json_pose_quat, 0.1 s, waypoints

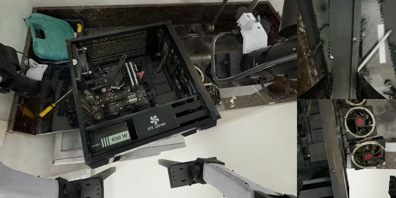R 277 -274 299, 44 2 -90, 1 -100 -2, 94. L 380 325 61, 18 -3 -98, -17 -99 0, 28. Camera 95 -13 613, 36 -12 -93, -14 -99 7
{"right": {"position": [0.277, -0.274, 0.299], "rotation": [0.012, -0.974, -0.001, -0.225], "gripper": 0.094}, "left": {"position": [0.380, 0.325, 0.061], "rotation": [0.008, 0.992, -0.084, 0.093], "gripper": 0.028}}

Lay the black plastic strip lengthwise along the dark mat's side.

{"left": {"position": [0.390, 0.328, 0.047], "rotation": [0.001, 0.994, -0.067, 0.081], "gripper": 0.023}}
